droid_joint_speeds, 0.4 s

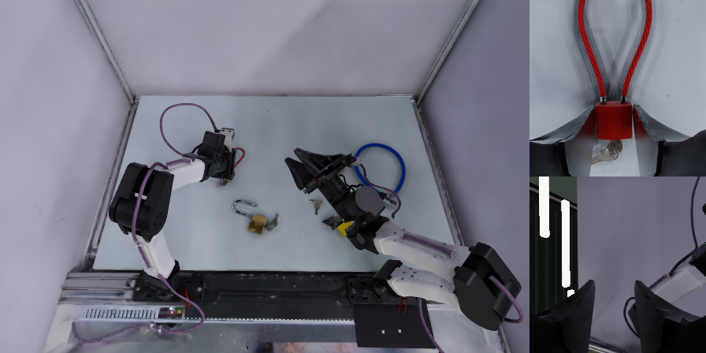R joints 46 62 25 54 7 109, 240 -40 337, 75 60 30, 0 45 -89, 37. L joints -19 103 56 -6 1 -8, 386 164 26, 58 -22 -79, -22 -97 11, 33. Camera -186 26 966, 51 1 -86, 1 -100 0

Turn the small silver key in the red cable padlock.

[0.00, 0.00, 0.00, 0.00, 0.01, 0.00, 0.58, -0.02, 0.00, 0.00, 0.01, 0.06, 0.00, 1.00]
